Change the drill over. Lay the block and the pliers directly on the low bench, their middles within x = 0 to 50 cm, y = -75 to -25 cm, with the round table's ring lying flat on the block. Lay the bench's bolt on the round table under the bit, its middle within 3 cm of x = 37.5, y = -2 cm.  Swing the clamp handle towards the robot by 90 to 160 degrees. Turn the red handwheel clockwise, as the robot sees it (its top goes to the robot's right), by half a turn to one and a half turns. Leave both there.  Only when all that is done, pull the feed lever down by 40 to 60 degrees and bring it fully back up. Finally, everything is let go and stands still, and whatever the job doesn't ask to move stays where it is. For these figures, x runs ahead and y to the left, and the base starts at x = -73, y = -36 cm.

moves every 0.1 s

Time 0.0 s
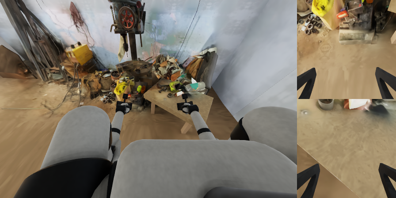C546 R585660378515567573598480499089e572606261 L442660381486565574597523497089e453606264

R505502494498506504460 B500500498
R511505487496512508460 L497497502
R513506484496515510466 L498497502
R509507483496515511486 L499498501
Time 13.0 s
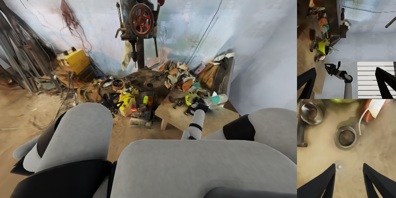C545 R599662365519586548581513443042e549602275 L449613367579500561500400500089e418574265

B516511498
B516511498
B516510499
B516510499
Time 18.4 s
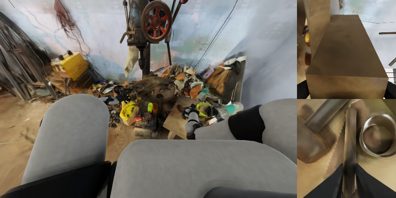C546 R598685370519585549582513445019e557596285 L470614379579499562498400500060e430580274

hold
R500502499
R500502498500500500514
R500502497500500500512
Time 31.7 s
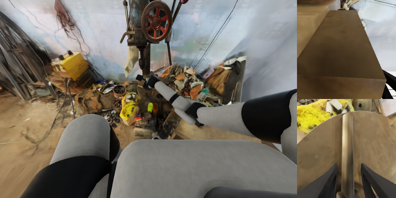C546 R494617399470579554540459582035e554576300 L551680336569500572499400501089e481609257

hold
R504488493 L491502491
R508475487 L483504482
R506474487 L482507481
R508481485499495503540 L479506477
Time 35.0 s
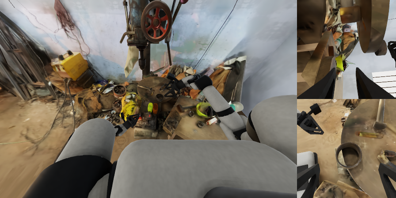C546 R531601365428567515520499598089e597584276 L480648346568501573510401492030e432595240

L487487509502500501500
L490489508
L492490506
L493492505
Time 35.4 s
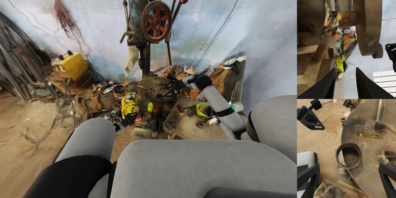C546 R531601365428567515520499598089e597584276 L476645348568502573512401491030e430593241

L493492505502499499500
L493492506
L493493505502500500500
L494492505
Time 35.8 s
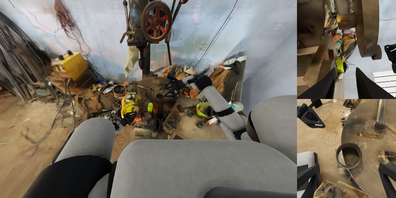C546 R531601365428567515520499598089e597584276 L475644349568502573513401490030e429593242

L497492504
L499495502
L499496501
L500495501
L500496502
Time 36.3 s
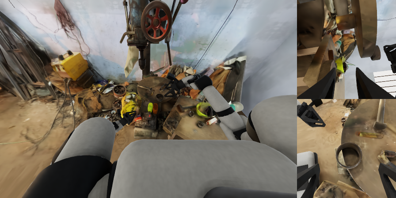C546 R531601365428567515520499598089e597584276 L474643349568501573513401489030e429592242

L499497502
L499497501
hold
hold
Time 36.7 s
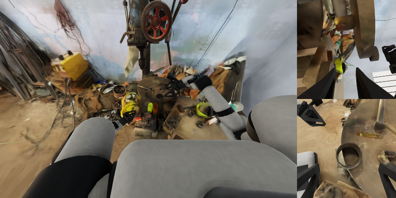C546 R531601365428567515520499598089e597585276 L474642350568500573512401489030e429592242

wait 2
R493513501
R485526503
R486527503
R487526504
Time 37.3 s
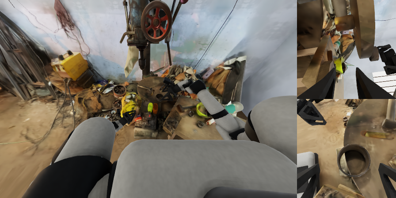C546 R526609364427567513519501598089e595587275 L474642350568500573512401489030e429592242

R485526507
R486524505
R489517503
R497507504501501500460
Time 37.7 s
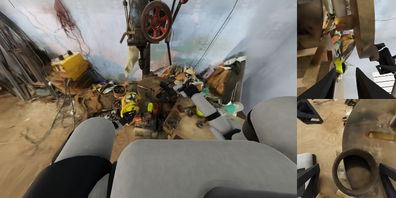C546 R521618365427567514519500598089e591589276 L474642350568500573512401489030e429592242

R500502504500501500460
R501500503500501500460
R501500502500501500460
R502500502500501500460
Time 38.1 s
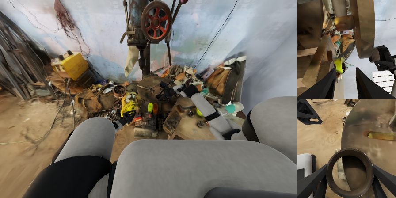C546 R520618366427567514519500598060e590590276 L474642350568500573512401489030e429592242

R501501502500501500460
R501496501
R501491501
R501483501
R501475502
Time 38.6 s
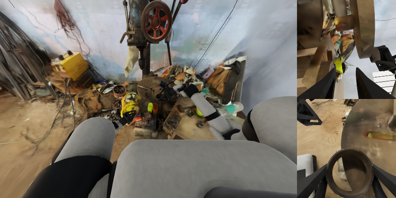C546 R520617366427567514521501598060e590590276 L474642350568500573512401489030e429592242

R500467503
R501464503
R500476501
R501489501
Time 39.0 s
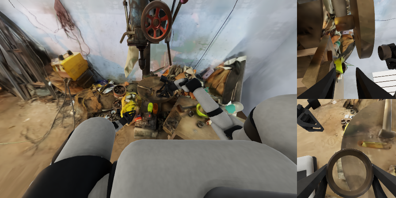C546 R520607366427567516521500598060e591587279 L474642350568500573512401489030e429592242

R501497500
R501497500
R500497500
R500497500
R501497500
R500497500
R500498501
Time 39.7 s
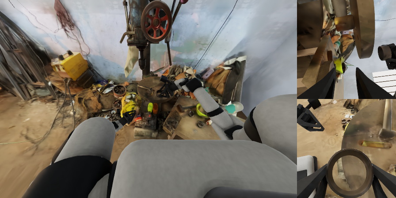C546 R521607366427567515521500598060e592587279 L474642350568500573512401489030e429592242

R499498500
R499498500
hold
hold
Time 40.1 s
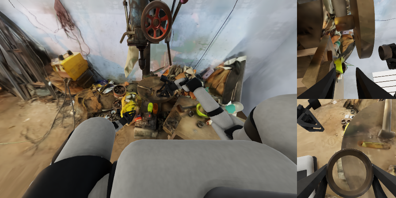C546 R521606366427567515521500598060e592587278 L474642350568500573512401489030e429592242

hold
R512502491500501499490
R524504482500503498490
R530508477499504497490
R529521476497504498490
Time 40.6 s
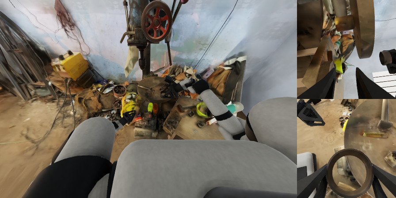C546 R528605362429568519524498597060e597587273 L474642350568500573512401489030e429592242

R526524477497504499490
R526526480498504499490
R521529482499503499490
R520533485499504499490e508505472
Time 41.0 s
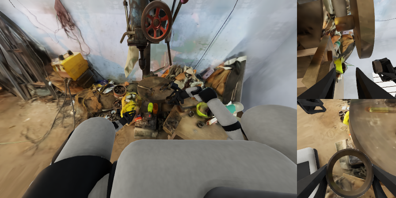C546 R538613355431569521528500596060e601590262 L474642350568500573512401489030e429592242

R518534486499504500490e507504474
R517535488499503500490
R516537491500504500490
R515539493499505501490
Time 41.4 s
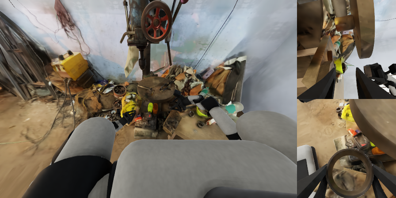C546 R544626351432569524533499594060e602592252 L474642350568500573512401489030e429592242

R514541493499505501490
R514540495500504501490
R513538496500504500490
R513539496500505500490
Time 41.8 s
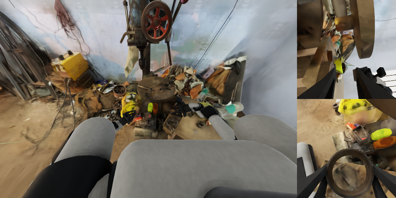C546 R549639349432568527537500593060e600595247 L474642350568500573512401489030e429592242

R512538496500505501490
R512538495500504501490
R511539495500504500490
R510539496500504500490
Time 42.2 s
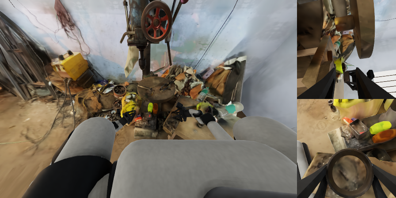C546 R555654348433567532543499590060e597598245 L474642350568500573512401489030e429592242

R506533496
R502534495
R499536497
R499533497
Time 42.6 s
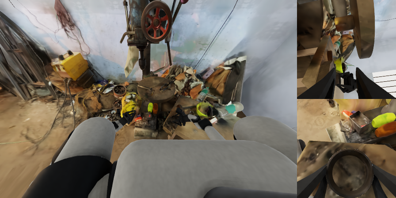C546 R556666346434568532544501590060e593600246 L474642350568500573512401489030e429592242

R499521501
R499508504502501500521
R499502503501501500521
R499503499500500500520
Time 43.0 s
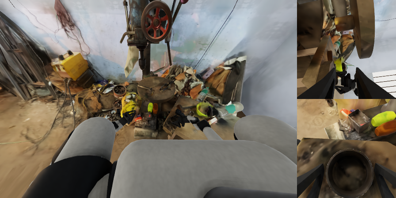C546 R556670347434567533545500589078e592601247 L474642350568500573512401489030e429592242

R499503498
R499503498
R499503498
R499503498
R506489495
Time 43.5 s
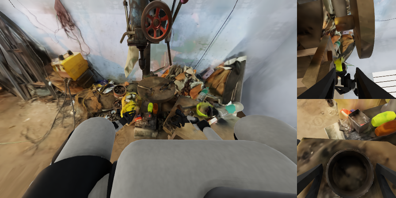C546 R556671347434567533545500589079e591601247 L474642350568500573512401489030e429592242

R512476492
R517466492
R518470489e522486484
R508484489e515490490
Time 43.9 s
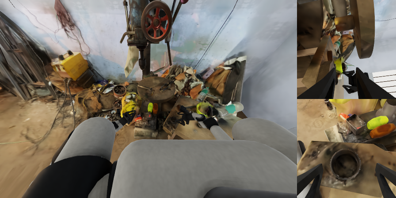C546 R561658346434566535545498589079e597598242 L474642350568500573512401489030e429592242

R503498492
R500503495
R500502496
R500501498
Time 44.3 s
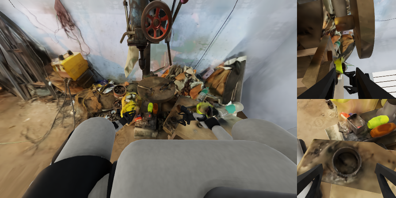C546 R562657345434567534545498589079e599597241 L474642350568500573512401489030e429592242

R500501498
R500501498
hold
hold
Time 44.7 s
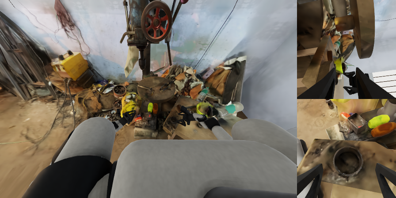C546 R562658344434567534545499589080e599597241 L474642350568500573512401489030e429592243

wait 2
L498499504501499502500e500499502
L493496513504499506500e497497508
L485490526509499513500e494492517
L474478543515498521500e491486526
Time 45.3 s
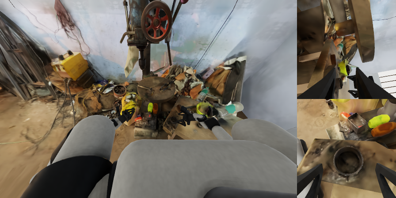C546 R562658344434567534545499589080e599597241 L471641354568501574519403484030e428591245

L468465552521497526500e488481532
L464451559526497530500e487475536
L463436561530498533500e487469538
L463418561533499535500e487462539
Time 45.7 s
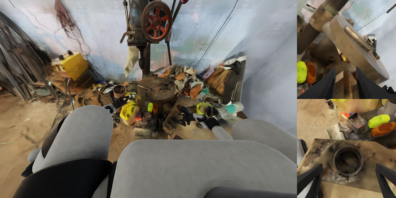C546 R562658344434567534545499589080e599597241 L455620379563502578559434454030e423580260

L467402557537501536500e488456538
L473392548539502537500e490452535
L481386536539503538500e492449529
L490386523538505537500e493448523
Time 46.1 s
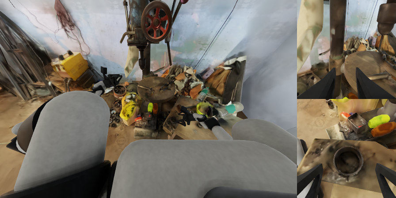C546 R562658344434567534545499589080e599597241 L446579396566494575575501434030e419562272

L496391511536506536500e495448519
L502403501533506534500e497451513
L505415493529507531500e499455508
L507431489524507527500e500460505
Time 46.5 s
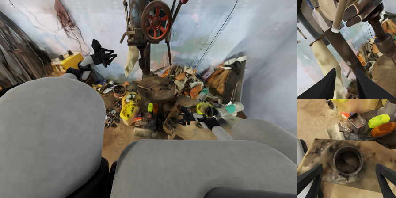C546 R562658344434567534545499589080e599597241 L446542396575494566556560442030e418544278

L506447487519505523500e501467502
L506463489514504517500e500476500
L502479493508502511500e501486500
L501494497503501505500e500494500
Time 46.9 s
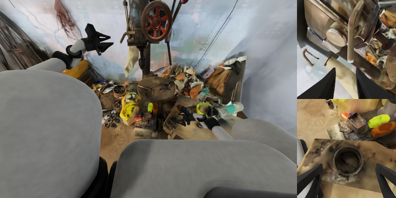C546 R562658344434567534545499589080e599597241 L448527393578498562540578453030e418535278

L502502498
L502505499
L501503499
L501502499
L501502499
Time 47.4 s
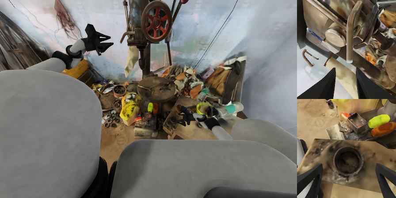C546 R562658344434567534545499589080e599597241 L448527393578498562539579452030e418535278

L501502500
L501502500
hold
hold
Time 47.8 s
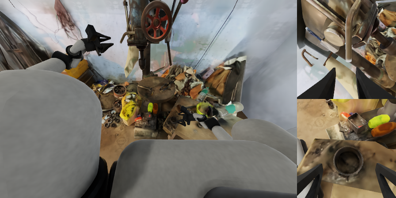C546 R562658344434567534545499589080e599597241 L448528393578499562539579452030e418535278

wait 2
R503488509500505500511 L508501506
R507476517501509500511 L516501512
R509468523502511500507 L521500516
R507479516501508500500 L514496512
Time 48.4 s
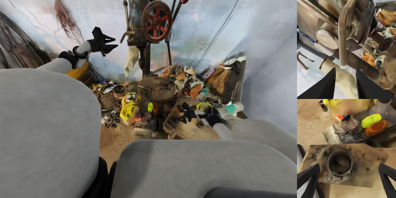C546 R564651348437568539553501585089e599597241 L453530395579501561537579451030e420536281

R505478517501509500500 L512496512
R507474521501512500500 L513498514
R508466526503513500500 L517497516
R506474520503508500500 L514496512
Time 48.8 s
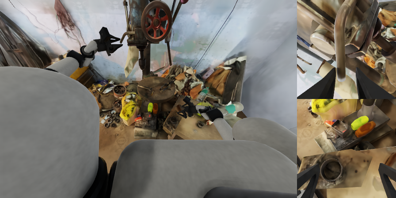C546 R566641356444567548565500576089e598598244 L460531400580501561537579451030e423537285

R505476519502509501500 L508498507498499497500
R505475522501513501500 L506500504496499496500
R505466527502514500500 L507500504495499496500
R502475520503508500500 L506500502497500497500
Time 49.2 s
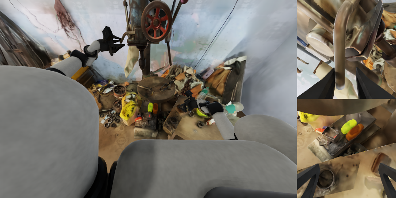C546 R568633362451567556575500566089e596599248 L462531402579501561539576448030e424538286

R501477519503509500500 L504503496493500495500
R502477522501514500500 L503505491489500493500
R499473524502514501500 L503506490489501493500
R498467529504514500500 L500504490488500493500
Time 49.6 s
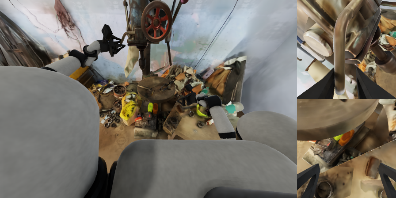C546 R569623371462566565586499551089e591600256 L463532399579502561545566439030e421535282

R497471528502516500500e480502530 L500503488485500492500
R495477522502513500500 L502504489488501494500
R494475525503514500500 L501503489487501494500
R492479526501517500500 L500501488484500491500
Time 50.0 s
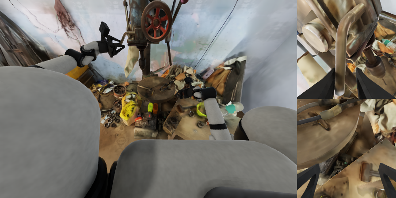C546 R567614380477565573595498532089e582601265 L463533395580505560551549429030e418531277

R489484520501512501500 L502503489488501494500
R489480522503513501500 L502501489488501494500
R490484525501519500500 L501498488484500492500
R486489519501513501500 L503502489487501495500
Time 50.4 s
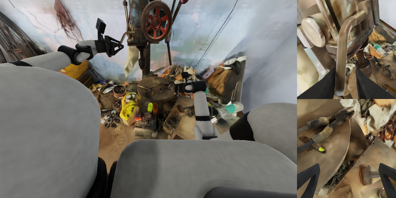C546 R563608388491563577599498513089e567601275 L462532391580508560555531422030e416526272

R479485520502511502500 L503500489488501494500
R484489522502517500500 L502496488484500491500
R484492517501513501500 L504500489487501494500
R475489518502511502500 L505498489488502495500
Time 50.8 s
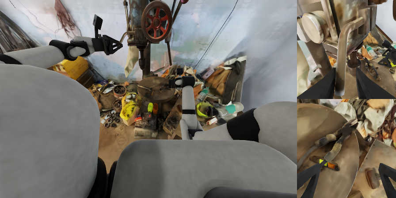C546 R556605395505562578600499495089e551598282 L462531388580511559557513419030e416522269

R479492521502517500500 L503494490485501492500
R478496517501513501500 L505497490487501494500
R473494516502511502500 L506497490488501494500
R475494518502516500500e449469511 L504493491486500492500
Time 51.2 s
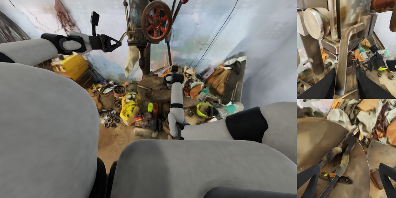C546 R549603401521560577597498475089e536591287 L461529385581514557558494419030e416519267

R474498515501513501500e453470510 L504496492487500494500
R481495508501505502500 L505494492486500493500
R497499501 L505492492483500491500
R505504498 L505491493481499490500
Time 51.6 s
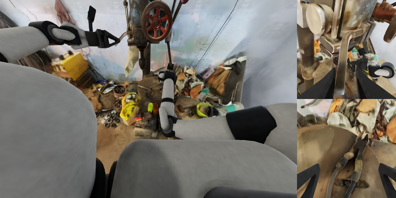C546 R542601405525560576595501468089e526584289 L461526382581517556559476423030e416516266

R503502499 L506490495481499490500
R502502499 L507489495481499489500
R502502499e494498498 L508489495481499489500
R501502499e493498498 L508489496482499490500
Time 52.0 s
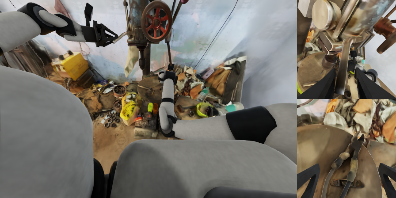C546 R544601404528559575594498467089e526584289 L460523381581520555556449435031e418514268

R498502500 L509489497483499490500
R498500501 L510491497487500492500
L511493497492501494500
L504498497496502496515
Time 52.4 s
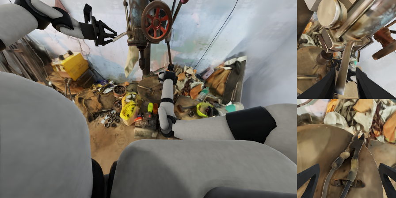C546 R544602404527560575594499467089e525584289 L459521381581522555554434448031e420513271

L496501497498503497515
L486501492499502499509
L480498489
L479496487
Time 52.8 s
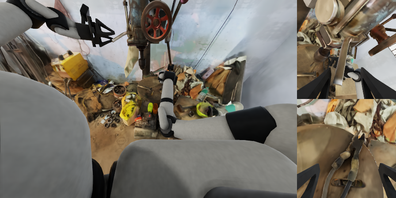C546 R544602404527560576594499467089e525584289 L456520378583521552550432447044e420513270

L487496492
L491498493
L491499493
L491499493
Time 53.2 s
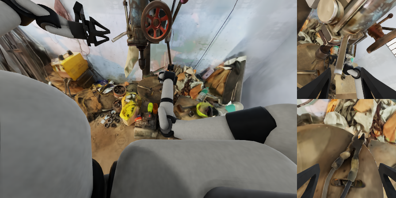C546 R544602404527560576594499467089e525584289 L453519376583521551550432446044e419512268

L490498494
L491499495
L492499495
L493499495
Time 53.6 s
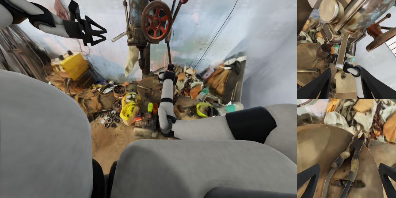C546 R544602404527560575594499467089e525584289 L449518374583521551550432446044e418511266

L492499495
L495500497
L497500498
hold
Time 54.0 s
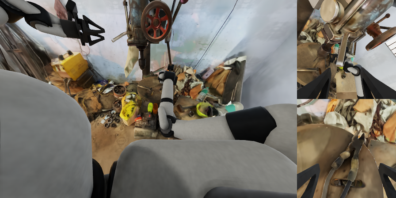C546 R544602404527560575594499467089e525584289 L448518373583521552550432446044e418511266

hold
hold
hold
hold
hold
